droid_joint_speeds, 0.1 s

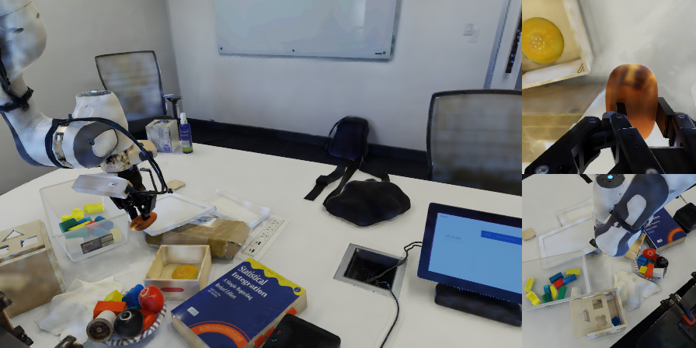R joints 16 38 -4 -124 1 169 2, 569 116 133, 13 0 -99, -15 99 -2, 33. Camera 38 -536 631, 79 43 -44, 46 -89 -3

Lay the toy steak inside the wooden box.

[-0.82, 0.10, 0.26, -0.09, -0.21, 0.17, -0.81, 1.00]
